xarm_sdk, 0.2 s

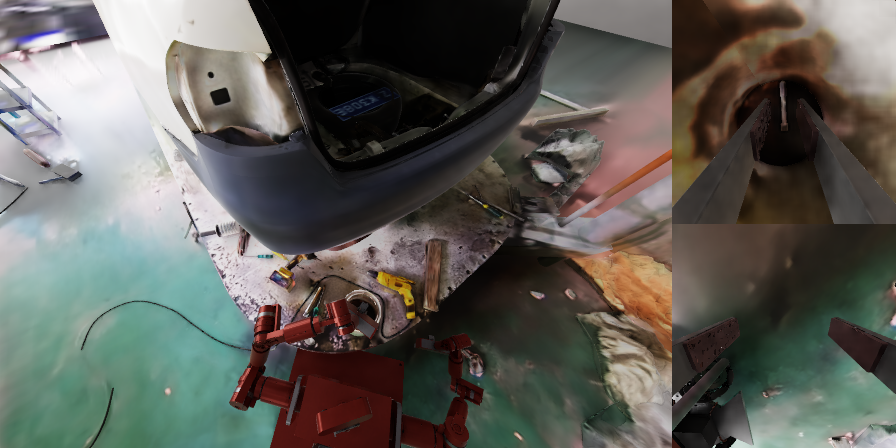R 376 -400 -307, 2 2 -100, 2 -100 -2, 94. L 403 -8 90, 41 -19 -89, -41 -91 1, 25. Base. Head 28 24. Camera 177 53 1093, 53 12 -84, 22 -98 -1
right.set_servo_cartesian([375.6, -400.2, -307.0, -178.6, -1.3, 0.9])
right.set_gripper_position(850)
left.set_servo_cartesian([402.9, -8.1, 90.0, 179.3, -26.9, -23.6])
left.set_gripper_position(229)
base.move(0.0, 0.0, 0.0)
head.move(27.9, 24.0)

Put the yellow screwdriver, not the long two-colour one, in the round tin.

left.set_servo_cartesian([398.0, -6.3, 98.9, 179.7, -27.6, -23.6])
left.set_gripper_position(234)
head.move(27.8, 23.9)
